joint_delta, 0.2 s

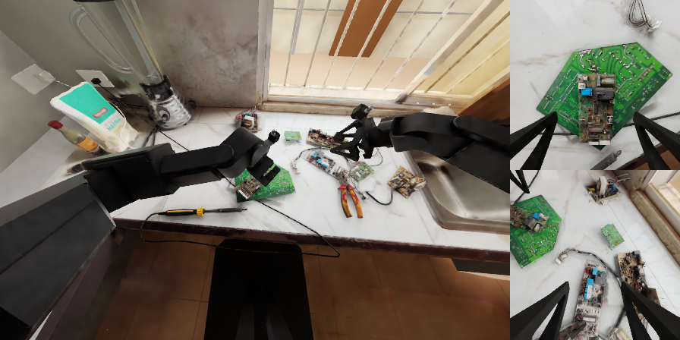R joints -41 64 56 -102 -57 26 34, 531 -242 135, 42 56 -71, 86 -49 12, 68. L joints 48 -23 -78 113 45 39 -87, 460 16 74, 17 -17 -97, -68 -73 1, 98. Torso joints 13. Base. Camera 218 24 492, 50 0 -87, 1 -100 0

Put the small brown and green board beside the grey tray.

R500500500500500500500501 L502497460500519520525502 B500500500
